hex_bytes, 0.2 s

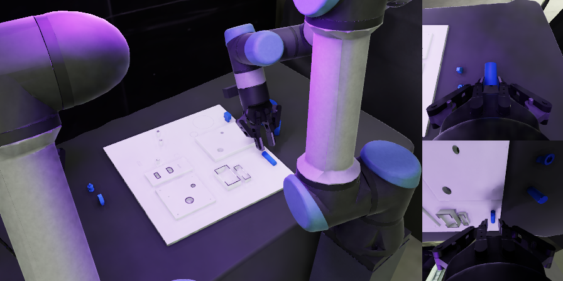R 142 776 899, 25 88 -41, 85 0 52, 27. L -382 773 721, 25 89 -39, -85 1 -53, 30. Camera 835, 0 65 76, 100 0 0

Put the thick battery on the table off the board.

800800800800800800AE77FC7FB7FD800800800FFD
